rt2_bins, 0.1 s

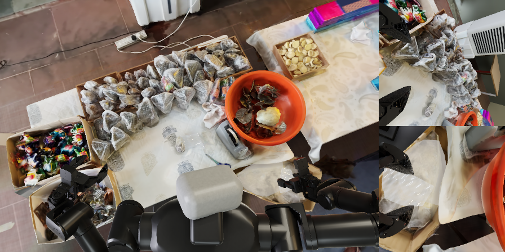R 219 -428 47, 31 11 -94, 32 -95 -1, 68. L 265 446 239, 76 -28 -59, -36 -93 -2, 92. Camera 65 37 1381, 30 1 -96, 1 -100 -1

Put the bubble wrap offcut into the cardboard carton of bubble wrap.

0 126 116 126 128 128 128 83 128 128 128 128 128 128 0
